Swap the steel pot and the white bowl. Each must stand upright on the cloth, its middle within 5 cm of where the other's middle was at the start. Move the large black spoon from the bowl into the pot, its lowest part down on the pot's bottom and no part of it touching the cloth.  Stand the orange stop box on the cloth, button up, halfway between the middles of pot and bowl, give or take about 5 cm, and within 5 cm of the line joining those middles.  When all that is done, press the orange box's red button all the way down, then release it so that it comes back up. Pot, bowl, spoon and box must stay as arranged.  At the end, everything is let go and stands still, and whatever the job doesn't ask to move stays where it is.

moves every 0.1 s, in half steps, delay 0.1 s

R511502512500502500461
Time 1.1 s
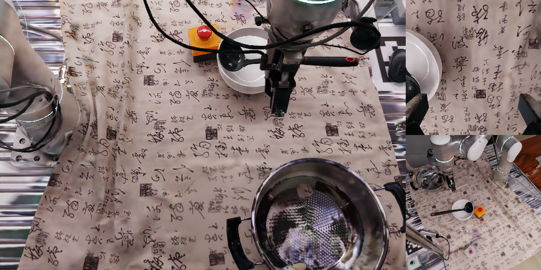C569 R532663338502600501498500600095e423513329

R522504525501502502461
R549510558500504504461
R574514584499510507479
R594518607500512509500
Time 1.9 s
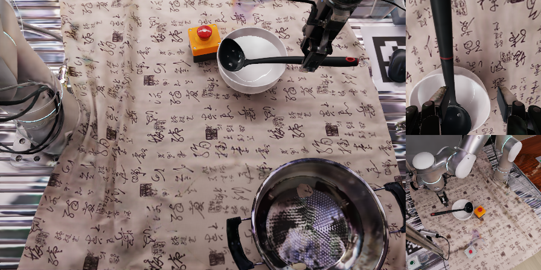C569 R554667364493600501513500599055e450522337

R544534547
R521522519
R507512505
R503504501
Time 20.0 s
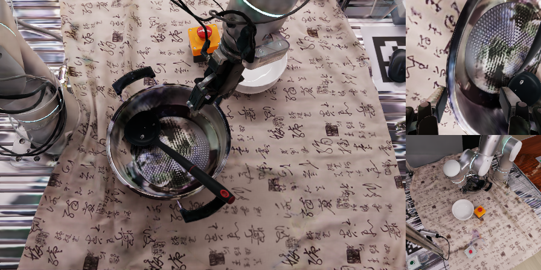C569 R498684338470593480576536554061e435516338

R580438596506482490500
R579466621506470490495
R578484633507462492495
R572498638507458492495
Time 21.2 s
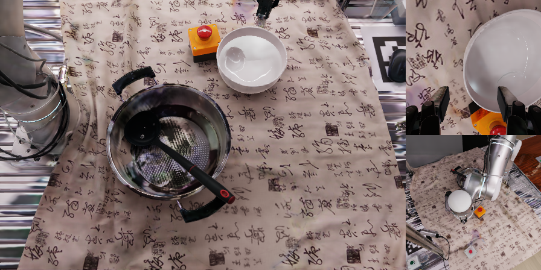C569 R534677398492598481535521591056e451525355

R506506513
R505500506
R504498504
R504496504
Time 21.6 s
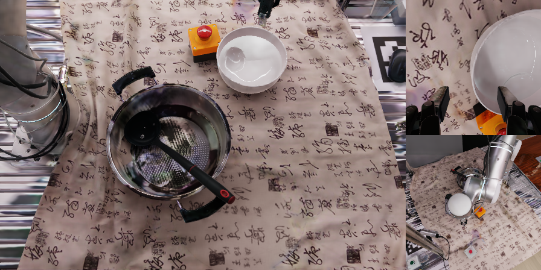C569 R534679400492598481534521592056e453526357

R504496504
R502498504
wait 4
R499514498
R498526496
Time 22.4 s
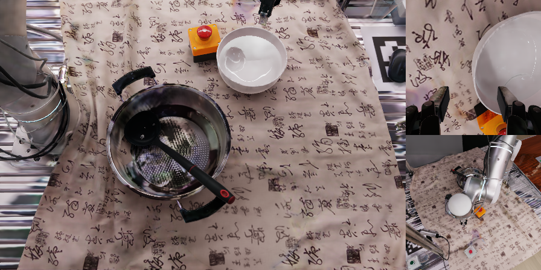C569 R535679400493598481534520592056e453526357

R494550487
R491568482
R487578475
R486580471
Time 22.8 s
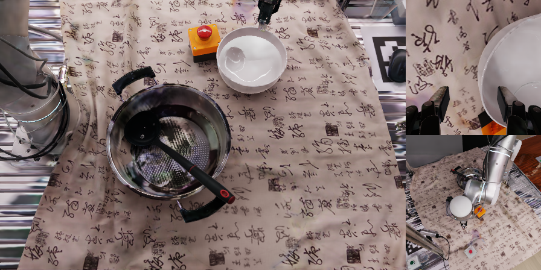C569 R535687400494598482534519592056e456528359

R487560475
R489540479
R498520487498500501460
R500510491500500500460
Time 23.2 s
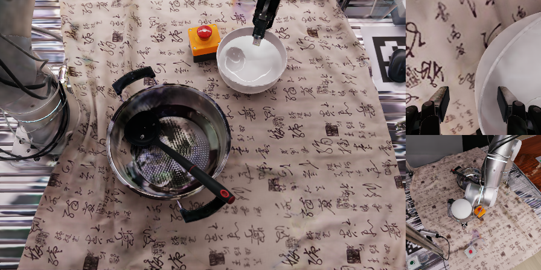C569 R534697398493598481533520592055e459531361

R501504493500500500460
R499502494498502501465
R502502495498502501483
R503502496500500500488
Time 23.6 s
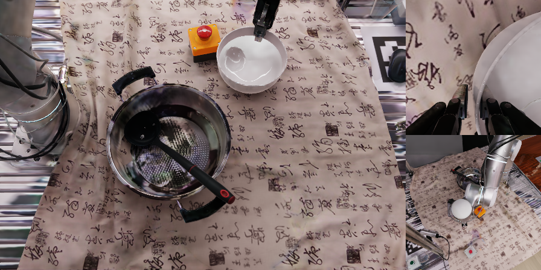C569 R533698397493598481533521592010e460531361

R502500499500500500494
R501500497500500500494
R501500497500500500494
hold
R499490498
R499482498
R500460500
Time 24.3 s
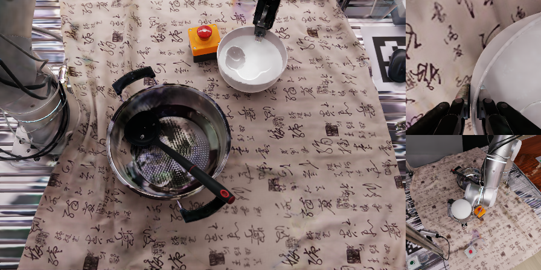C569 R533698396492598480533521592007e459531361

R507440505
R513440512
R514450515
R509470513
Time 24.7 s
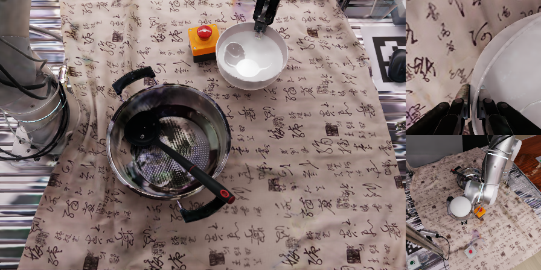C569 R533691395492598480533522592007e457529359

R507482510
R506488508
R505488506
R505488506
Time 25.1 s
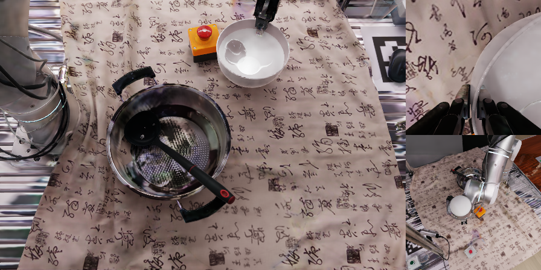C569 R533689396492598480533522592007e456528358

R505492506
R504496504
hold
hold
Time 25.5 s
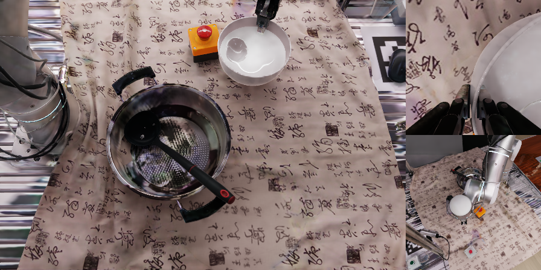C569 R534688396493598481533521592007e455528358

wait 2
R504500491
R507500483
R520498459500498500494
R529500438
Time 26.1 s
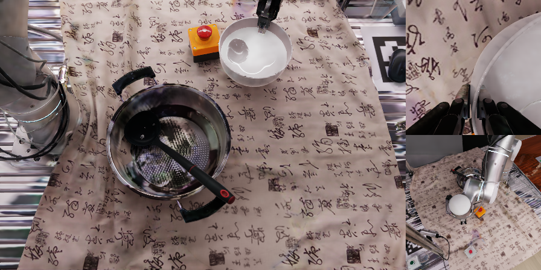C569 R534688395493598481532520593007e456528357

R544500409499496498494
R550500390497492499494
R549500375497492499494
R546502369499492498494
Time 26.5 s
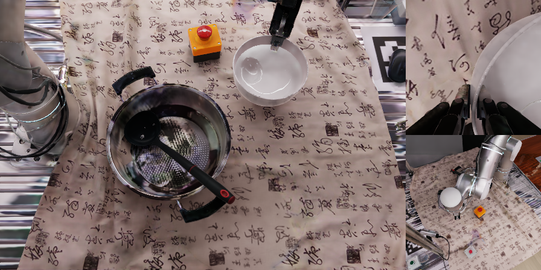C569 R542687380494598480525520595007e457527352

R541502367499490498494
R535502366498488501494
R531500366498488501494
R531500366497490499494
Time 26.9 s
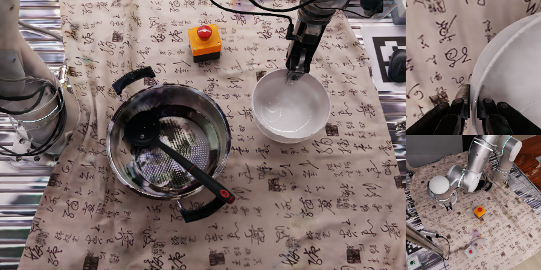C569 R551688357497598480515520597007e458527345

R525500362497490499494
R518502363500488500494
R513504361500488500494
R510506360500490500494
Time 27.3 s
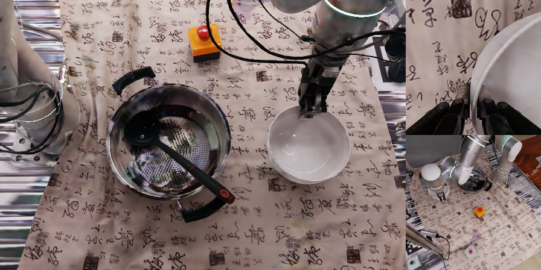C569 R556688333499598480503520598007e458526338

R504508361498492501494
R502512362497494499494
R496522377498494501494
R489530389498496501494
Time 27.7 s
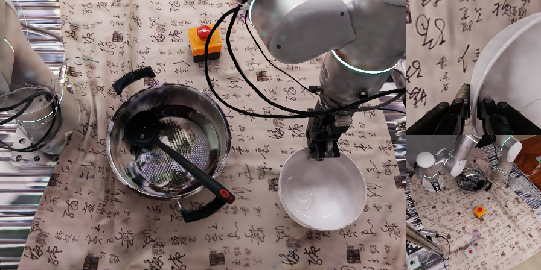C569 R558688308502598480495520598007e459527331

R489540425
R490546454
R491544482
R492536493
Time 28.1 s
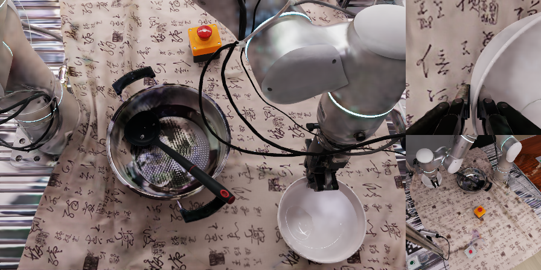C569 R558693296503598479494521598007e462529328

R494522496501500502540
R496512496501500502540
R498508496500500500540
R496510500501500502534
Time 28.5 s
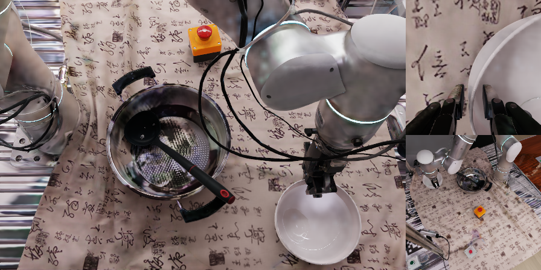C569 R558696295503598479493521598029e464530327

R489512501499500503519
R489512501499500503507
R491512500
R493508499
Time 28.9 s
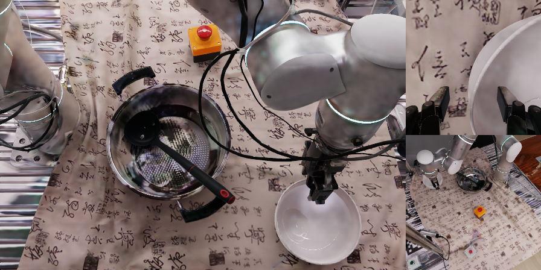C569 R558696295502598479493521598055e464530327

R496504500
hold
hold
hold
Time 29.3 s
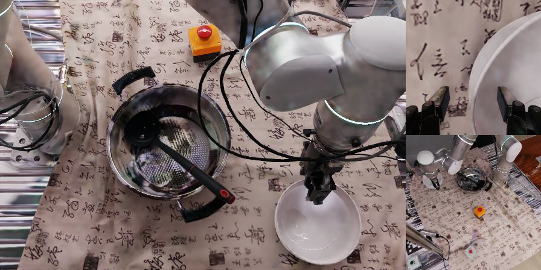C569 R557697295502598479493521598055e464530327

hold
R499484503
R499466507
R505426518
R510396529
R495404565504498494500
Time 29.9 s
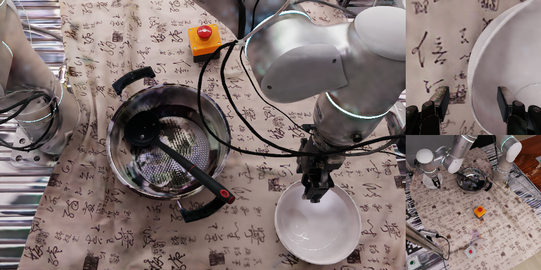C569 R554691296499598478493521597055e460528328

R474428596505496493500
R440460622508494498540
R425474632507492501540
R420480634507492501539
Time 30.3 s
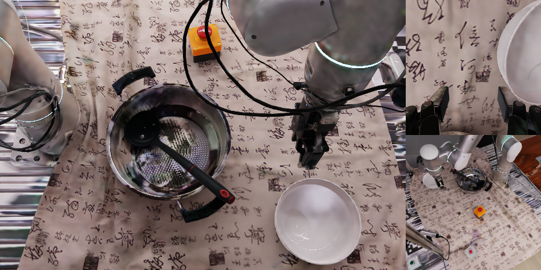C569 R547680313501598482492518598064e447520330

R420484634509490500524
R419488633511490499510
R418490631511490499500
R419490633509488500500
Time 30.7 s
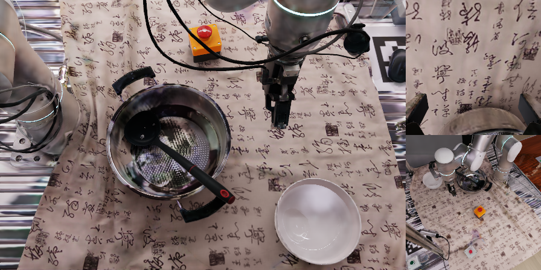C569 R532679337501599488488512599095e435516331

R419490633509488500500
R420492634509488500500
R419494633509490500500
R419496633509490500500
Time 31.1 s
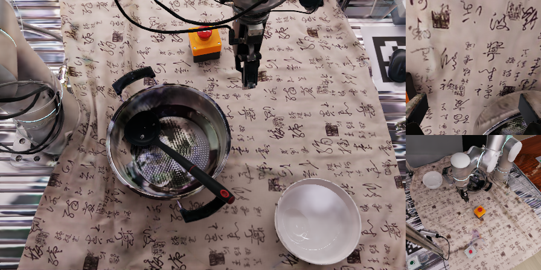C569 R517678361501600494483506598095e427514332

R419498633507488501500
R422502625507490501500
R426504620506490499500
R447510585504492500500
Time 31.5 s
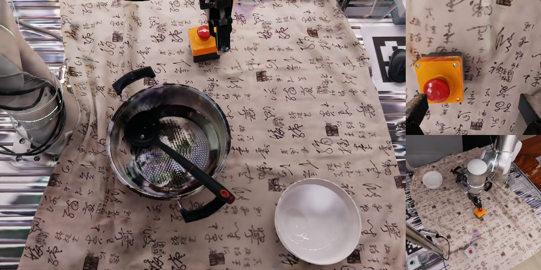C569 R502679385500600499479501598095e424513333

R464514556503494501500
R482512522
R490506507
hold
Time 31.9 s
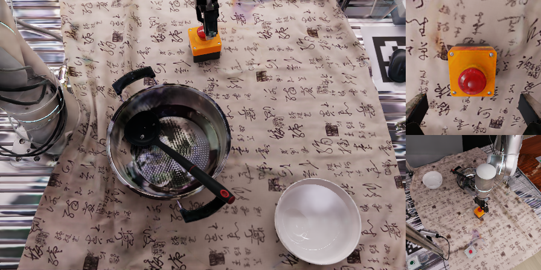C569 R497681394500600500477500597095e425513335

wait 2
R499510503
R499520503
R497550499
R496572496
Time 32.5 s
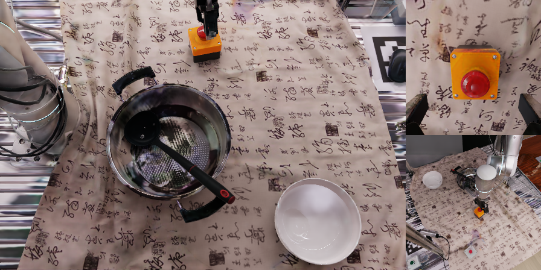C569 R497683396501600501476499597095e427514336

R489590488
R487594484
R487574484
R487556482
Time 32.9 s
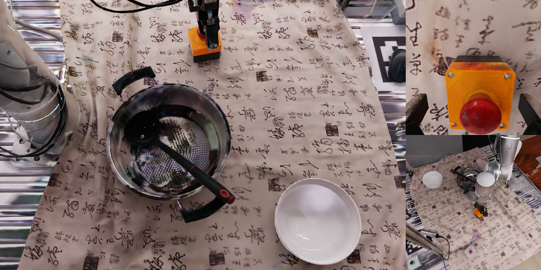C569 R498697397501600502476499597095e439518343

R495522489496500502460
R496500493498500501460
R502492499500500500460
R505492502502500499460
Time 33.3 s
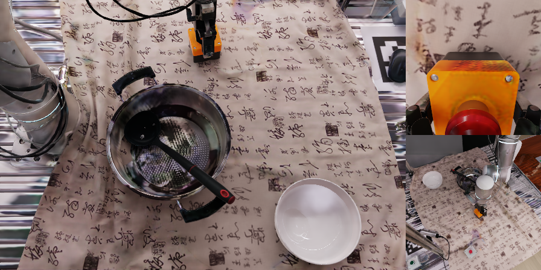C569 R496702394500600500476500597075e443519346

R505494502501500497460
R506492504501500497460
R504494500500500500460
R507494501
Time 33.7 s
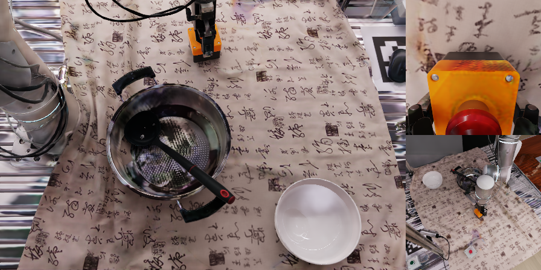C569 R496701394500600500476500597073e443519346

R507494505
R504496503
hold
hold
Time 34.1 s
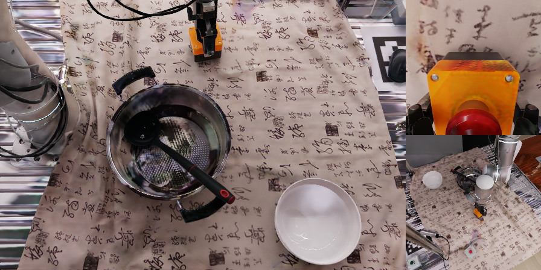C569 R496701395500600500476500597073e442519345

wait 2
R500492500
R500482500
R502462504
R503446505
R507450510
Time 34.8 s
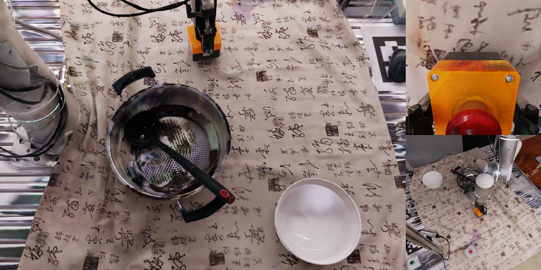C569 R495697393499600499476501597073e439518343

R510460511
R505480506
R504492503
hold
